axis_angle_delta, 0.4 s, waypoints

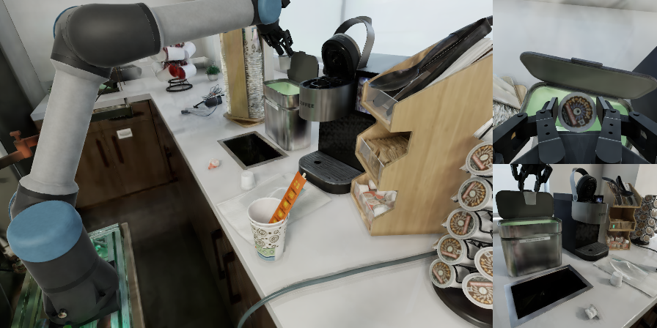R 774 351 343, 57 7 -82, 12 -99 0, 46. Camera 211 -548 497, 33 80 -50, 90 -43 -9

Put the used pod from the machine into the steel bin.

position: 0.1 0.0 -0.4; rotation: 0.20 0.98 0.04 0.2; gripper: 0.6
